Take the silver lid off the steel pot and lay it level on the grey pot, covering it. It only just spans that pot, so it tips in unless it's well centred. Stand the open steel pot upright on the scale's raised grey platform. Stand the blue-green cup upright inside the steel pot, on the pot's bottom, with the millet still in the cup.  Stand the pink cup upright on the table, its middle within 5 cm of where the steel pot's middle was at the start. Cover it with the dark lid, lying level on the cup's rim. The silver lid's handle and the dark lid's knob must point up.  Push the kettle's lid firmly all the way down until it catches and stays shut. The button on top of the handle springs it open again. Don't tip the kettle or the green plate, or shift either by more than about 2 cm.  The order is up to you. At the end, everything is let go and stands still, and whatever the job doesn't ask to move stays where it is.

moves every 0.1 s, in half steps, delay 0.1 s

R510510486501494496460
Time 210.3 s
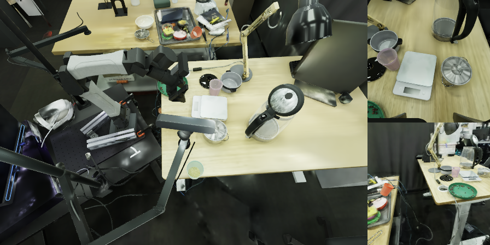C563 R498654365574567505509498400074

R522520471501488490460
R528540456501484490467
R523568452500478498489
R526580456500476502507
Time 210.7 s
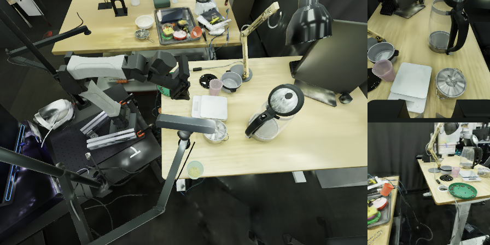C563 R504652358582557507510498401023

R531582459503474504500
R535590461503476508500
R535594461503478510500
R533592461503480510500
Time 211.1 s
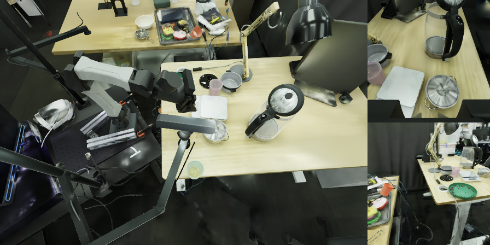C563 R513659347584552513518497402025

R533590461503482508500
R535592463505482507500
R534592467505484507500
R518578481505486509500
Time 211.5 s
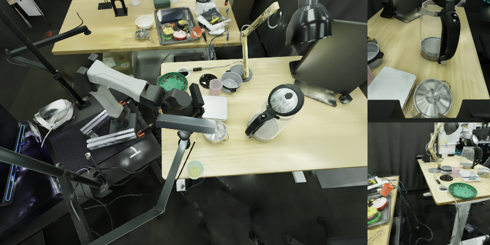C563 R521667339584550518523496403025

R517570493503488510500
R520560501503490508500
R522562501503494508500
R518554501503494508500
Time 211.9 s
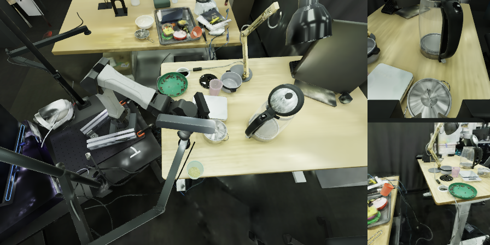C563 R525673338583551522526498404025

R515546504503496506500
R515542506503496506500
R513540506503498506500
R511542508503498508500
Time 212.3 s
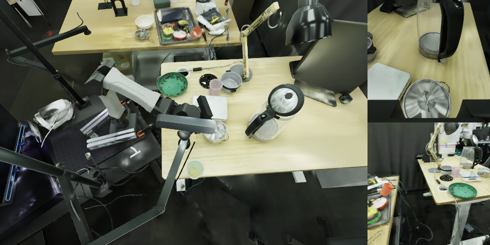C563 R527676337583551522527497404025

R512542510503498508500
R512542512503498508500
R510540513503498508500
R506534511503500508500
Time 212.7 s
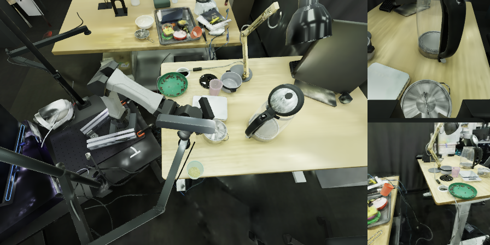C563 R529678337583551522527497404025

R503530510503500508500
R501528508503500508500
R501528506503500508500
R501528506503500508500
R501528506503500508500
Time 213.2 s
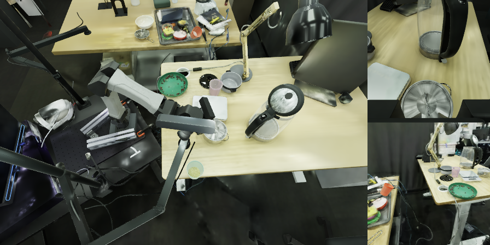C563 R529679338583551523528497404025

R501524506503500508500
R501514504
R500506502
hold
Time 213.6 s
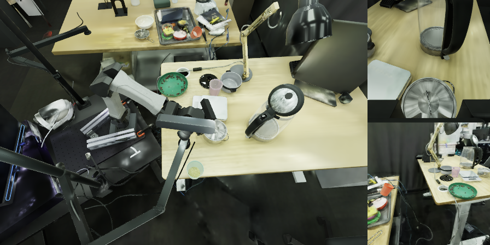C563 R530682338582553524528499404025

hold
hold
hold
hold
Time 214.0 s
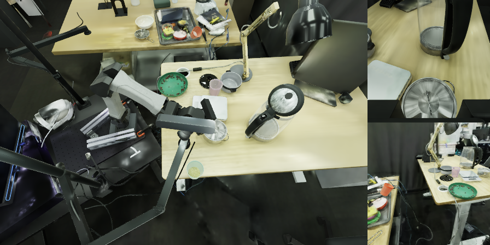C563 R530682338581553524528500404025

R517506506501498494500
R534510513503496490500
R543524520505494489500
R542538522507494493500
R527546516504494499500
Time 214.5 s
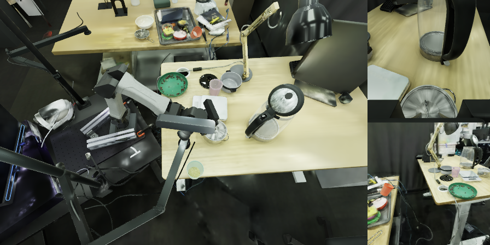C563 R537685340584548525529498404025

R509548509501496504500
R503526506
R502508502
hold
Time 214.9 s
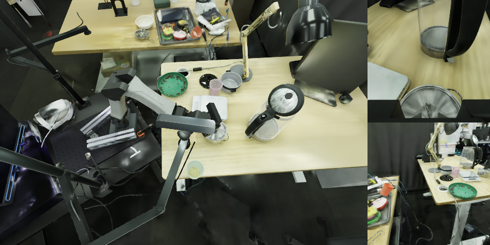C563 R538691341583550526530500405025

hold
hold
hold
R498504500498498500475
R496506501498498500475
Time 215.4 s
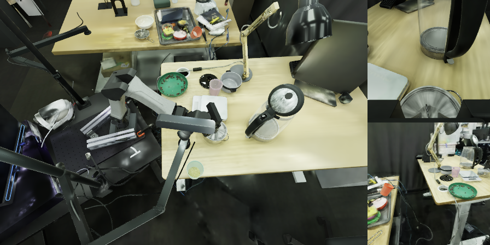C563 R538690341583549526530499405011

R496506501500498500489
R496506501
R496506503
R496506503
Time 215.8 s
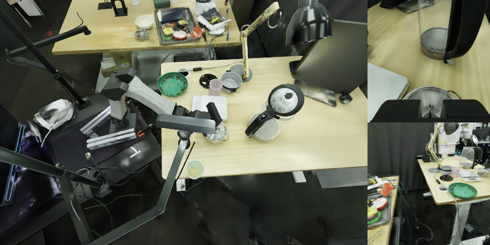C563 R539690341583549526530499405002

R494484503500500498498
R496464503497500492498
R496440503497500490498
R495416505496500486498
R502406526496500488498
R513400549498500488498
R524408567499500490498
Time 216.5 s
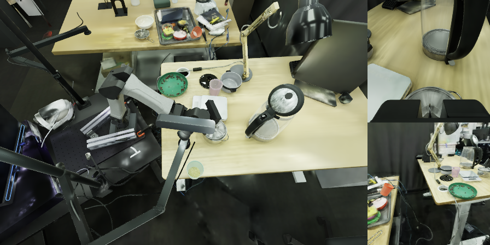C563 R537686345582550527532498405002

R529414573499502490498
R526420571501506490498
R526424567501508492498
R526430567503510493498
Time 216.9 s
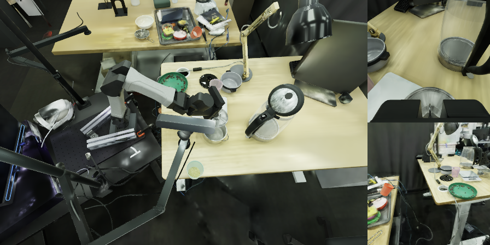C563 R540682360581551531537498407002

R530434566503510493498
R530442568503510495498
R530456568504510497498
R530470568502510502498
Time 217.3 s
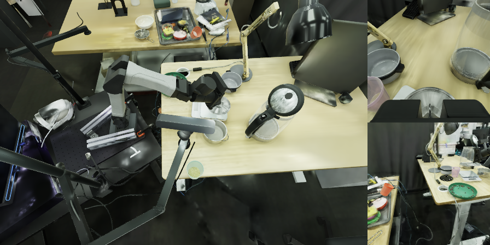C563 R544675373581549532538497407002

R528476569503510504498
R530474568502510502498
R530468568504510499498
R530468570504510499498
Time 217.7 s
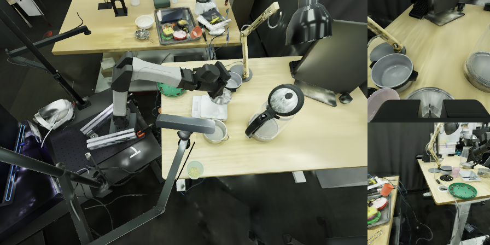C563 R547676387579552532539498408002

R530470570504508501498
R532474570504508501498
R532474570504508499498
R534478572504508499498
